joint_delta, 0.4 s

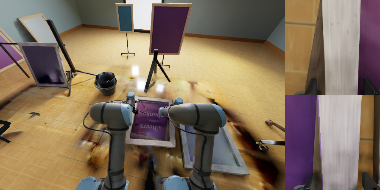R joints -92 -129 -103 -39 91 7, 598 -385 90, -1 0 -100, -17 -99 0, 72. L joints -94 -136 -89 -47 91 4, 666 50 94, 0 0 -100, -15 -99 0, 72. Camera -59 -42 1145, 70 -2 -71, -1 -100 2

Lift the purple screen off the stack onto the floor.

R500496500505500500479 L499497500504500499476
